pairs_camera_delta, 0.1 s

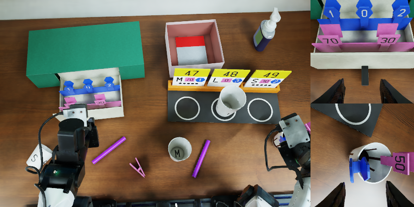R 401 113 749, 22 -14 97, 86 -45 -26, 40. L -219 59 798, -10 -45 89, 99 -11 6, 36. Camera 897, 1 -36 -93

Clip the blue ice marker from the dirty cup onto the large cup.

R: position x=+0 y=-1 z=+10 rotation rx=-2.6 ry=-2.2 rz=+0.2 grip=-1 | L: position x=+0 y=+0 z=+0 grip=+1
